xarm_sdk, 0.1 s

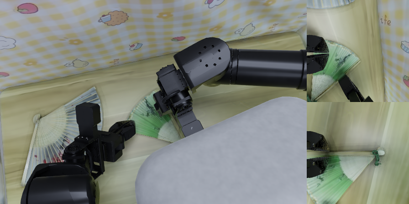R 308 -12 22, 0 1 -100, -28 96 1, 11. L 283 103 45, 45 -50 -74, -36 -86 36, 0. Camera 137 63 889, 23 -4 -97, -17 -99 0
right.set_servo_cartesian([308.2, -11.5, 21.9, 179.6, 0.0, -163.9])
right.set_gripper_position(101)
left.set_servo_cartesian([282.9, 102.6, 45.4, 154.3, -34.5, -7.4])
left.set_gripper_position(0)

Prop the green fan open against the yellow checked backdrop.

right.set_servo_cartesian([308.1, -13.7, 20.9, 179.7, 0.0, -164.0])
right.set_gripper_position(66)
left.set_servo_cartesian([282.3, 102.8, 44.9, 154.3, -34.4, -7.5])
